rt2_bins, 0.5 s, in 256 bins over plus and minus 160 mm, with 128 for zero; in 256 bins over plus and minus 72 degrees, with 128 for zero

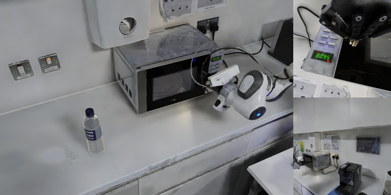R 493 355 159, 100 2 -9, -4 98 -18, 0. Camera -357 1013 877, 71 -31 -63, -40 -92 -1

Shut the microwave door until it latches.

0 130 128 128 128 128 128 255
